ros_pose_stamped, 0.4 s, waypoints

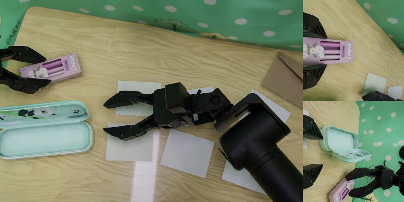R 323 124 35, -16 92 -35, 99 17 -1, 53. L 419 305 29, 26 -58 -77, -91 -42 1, 56. Camera 150 3 766, 29 4 -96, 12 -99 0
right_pose: {position: {x: 0.3232, y: 0.1237, z: 0.0347}, orientation: {x: -0.533, y: -0.627, z: -0.364, w: 0.436}}
right_gripper: {position: 0.0529}
left_pose: {position: {x: 0.4194, y: 0.3052, z: 0.0295}, orientation: {x: 0.795, y: -0.505, z: 0.282, w: 0.184}}
left_gripper: {position: 0.0560}

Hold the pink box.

right_pose: {position: {x: 0.3828, y: 0.1309, z: 0.0447}, orientation: {x: -0.553, y: -0.614, z: -0.376, w: 0.418}}
right_gripper: {position: 0.0061}
left_pose: {position: {x: 0.4102, y: 0.2819, z: 0.0235}, orientation: {x: 0.732, y: -0.590, z: 0.267, w: 0.214}}
left_gripper: {position: 0.0147}
